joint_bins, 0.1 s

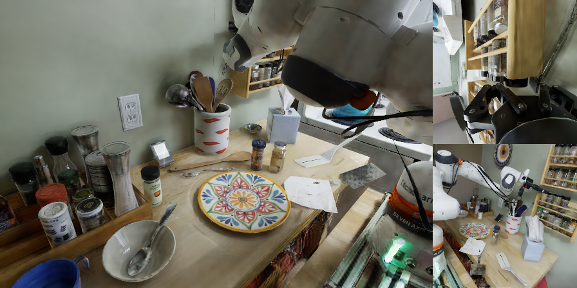R joints -106 -62 82 -122 27 174 37, 682 -181 435, 59 -77 -26, 79 61 0, 65. Camera 24 616 467, 64 -62 -46, -69 -73 3

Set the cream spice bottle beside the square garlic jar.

128 128 128 128 128 128 128 176
